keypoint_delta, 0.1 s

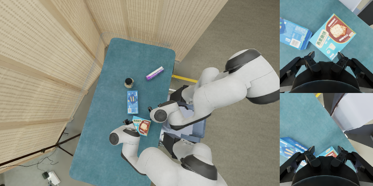R 108 960 1, -1 100 2, 60 2 -80, 85. L -79 1009 -101, 23 97 11, 40 1 -91, 85. Camera 1092, 0 98 19, 100 0 0

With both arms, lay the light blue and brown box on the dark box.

R488529468510502500495497490 L482497476509498506501500503
